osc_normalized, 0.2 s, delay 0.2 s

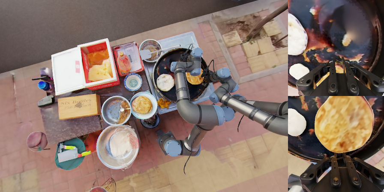R 309 -340 63, 8 0 -100, 44 -90 3, 24. L 505 -268 69, -2 -3 -100, 38 -93 2, 24. Camera 315 306 1250, 14 -7 -99, -52 -85 -1

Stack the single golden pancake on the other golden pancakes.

[0.002, 0.000, 0.047, 0.000, 0.000, 0.000, 0.46, -0.001, 0.000, 0.048, 0.000, 0.000, 0.000, 0.45]
